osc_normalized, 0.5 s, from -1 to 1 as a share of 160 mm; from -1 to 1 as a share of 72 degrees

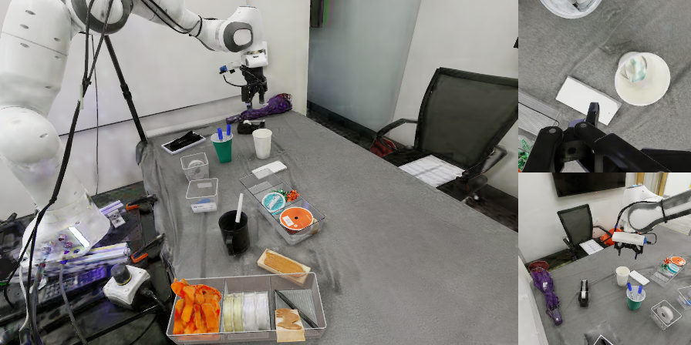R 682 202 240, 0 0 -100, 85 53 0, 84. Camera 260 -731 621, 33 75 -57, 89 -44 -7

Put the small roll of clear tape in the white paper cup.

done
